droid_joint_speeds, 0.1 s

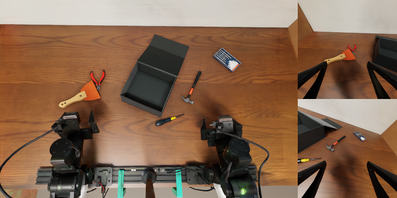R joints 5 0 11 -38 9 -13, 201 -262 136, 89 -8 -45, 6 -95 30, 90. L joints 0 2 6 -24 -3 0, 228 267 143, 94 7 -32, 6 -100 -3, 90. Camera 64 27 790, 33 -4 -94, -2 -100 3

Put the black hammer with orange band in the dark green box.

[0.60, 1.38, 0.27, 0.58, 0.68, 0.75, 0.00, 0.00, 0.00, 0.00, 0.00, 0.00, 0.00, 0.00]
